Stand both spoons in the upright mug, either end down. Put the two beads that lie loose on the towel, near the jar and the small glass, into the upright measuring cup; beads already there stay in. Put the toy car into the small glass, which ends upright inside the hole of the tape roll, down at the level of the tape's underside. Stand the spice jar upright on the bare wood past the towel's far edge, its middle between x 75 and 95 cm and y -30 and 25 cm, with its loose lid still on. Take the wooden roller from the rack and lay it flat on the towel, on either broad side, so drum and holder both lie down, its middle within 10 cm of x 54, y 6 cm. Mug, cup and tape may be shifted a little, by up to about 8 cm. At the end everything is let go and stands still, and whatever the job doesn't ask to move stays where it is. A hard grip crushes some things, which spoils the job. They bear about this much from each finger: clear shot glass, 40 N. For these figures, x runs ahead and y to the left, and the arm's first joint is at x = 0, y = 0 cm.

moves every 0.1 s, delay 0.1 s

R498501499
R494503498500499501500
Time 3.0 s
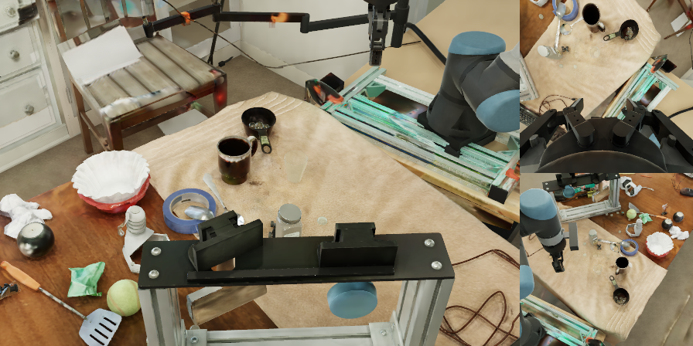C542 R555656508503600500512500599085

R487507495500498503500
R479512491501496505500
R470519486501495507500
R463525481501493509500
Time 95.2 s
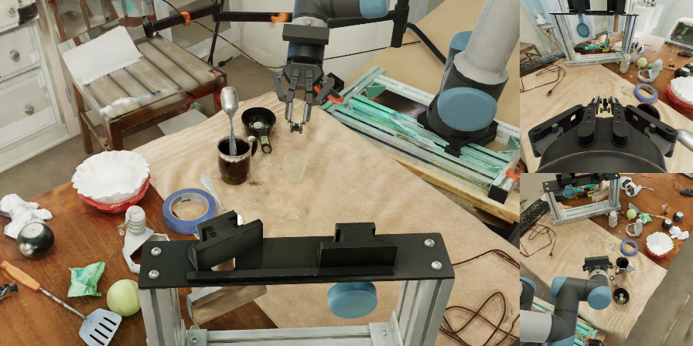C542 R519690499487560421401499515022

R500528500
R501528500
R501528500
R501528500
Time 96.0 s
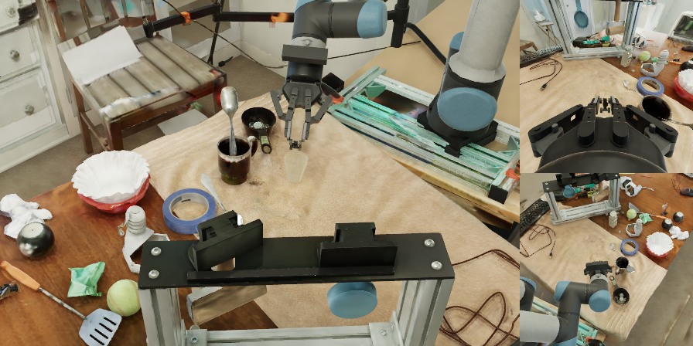C542 R519701499487560421401499515022

R501524500
R501522500
R501519500
R501516500
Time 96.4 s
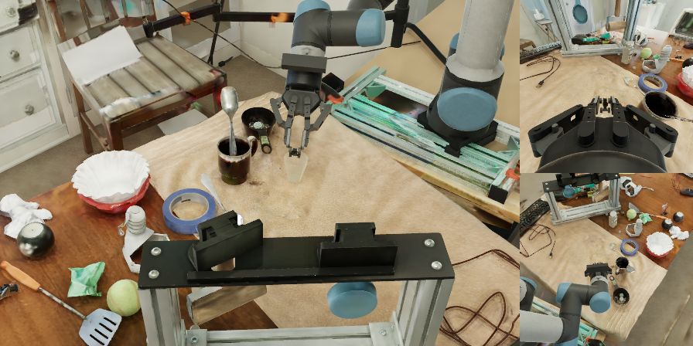C542 R519706499487560421401499515022

R501514500
R501512500
R501511500
R501509500
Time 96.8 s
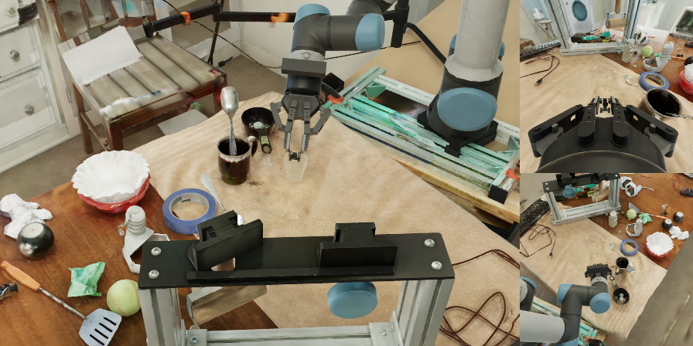C542 R519708499487560421401499515022

R501507500
R501506500500500498514
R501506500500500498512
R501505500500500498512
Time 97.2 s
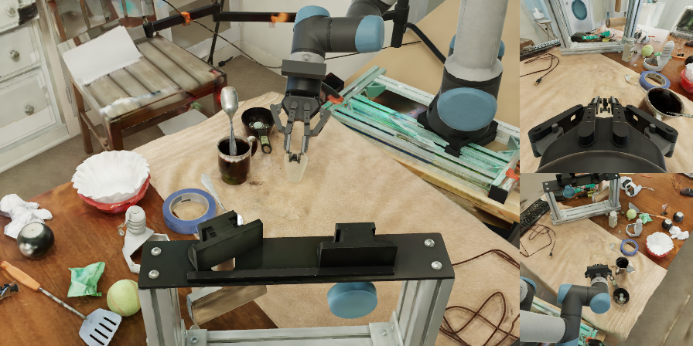C542 R519709499487560421401499515022

R500504500500500499512
R500496500500500500509
R499488499
R499487499
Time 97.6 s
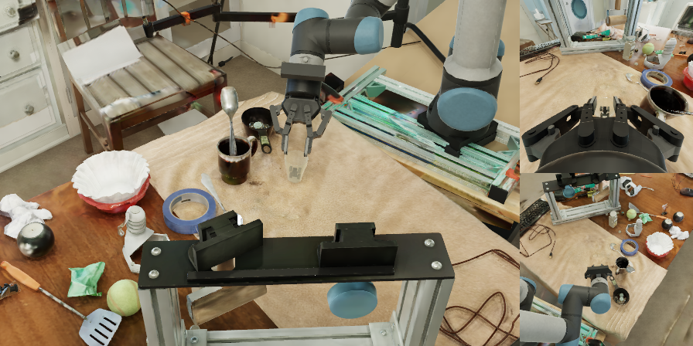C542 R520710499488560421401501515034

R499488500507498500505
R499492500515497500505
R499495500522495500510
R499496499527494501510
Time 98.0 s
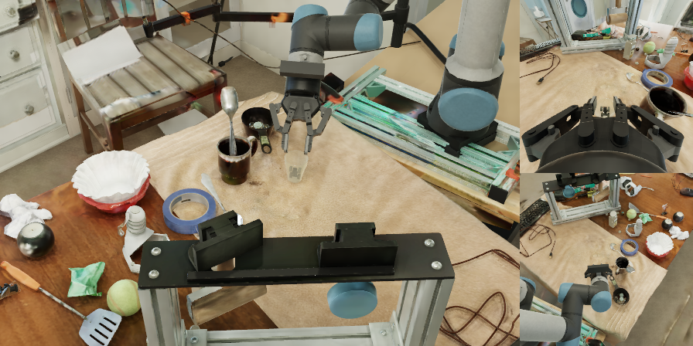C542 R520709499490564424401501514036

R499497500530493501511
R498496500531492501510
R498496500532492501510
R498496500532492501510
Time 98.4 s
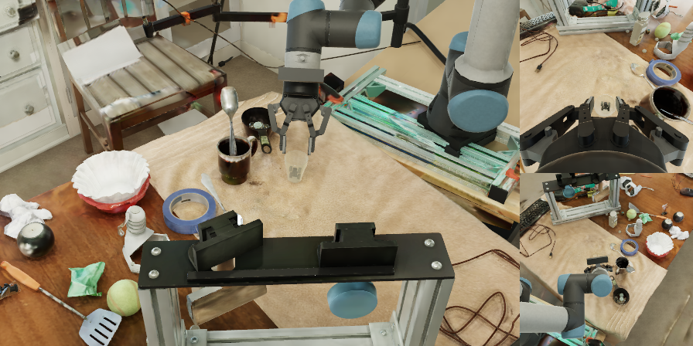C542 R520710499495580440400500508046

R498495500532492502511
R498495500532492502510
R498495499531492501511
R499496499531492501509
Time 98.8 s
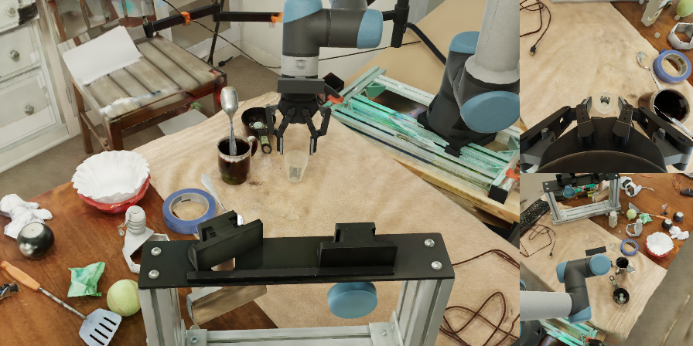C542 R520710499499594467400499501058

R499498499531492500510
R499498499531492500509
R499498499524494500505
R500497499516496500505
